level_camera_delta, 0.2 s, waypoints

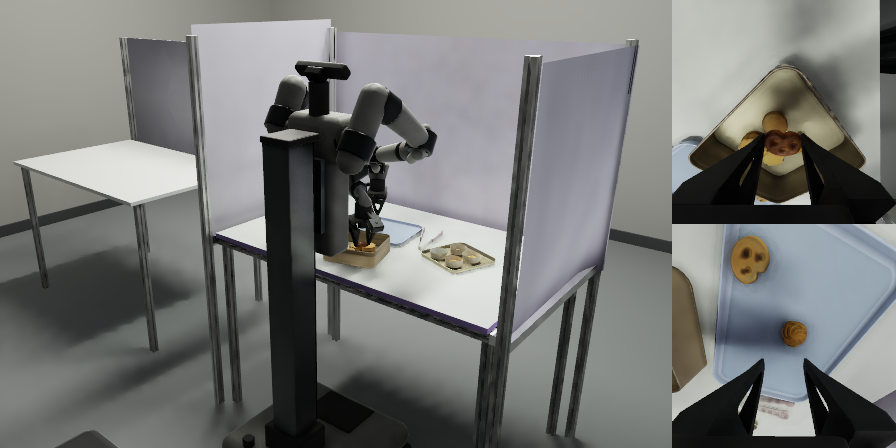R 149 747 2162, 0 100 0, 18 0 98, 48. L 86 758 1899, -2 100 0, -91 -2 -42, 44. Base. Camera 819, 0 34 94, 100 0 0

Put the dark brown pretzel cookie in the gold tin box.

R494503508500501500501 L498510497499500500498 B500500500
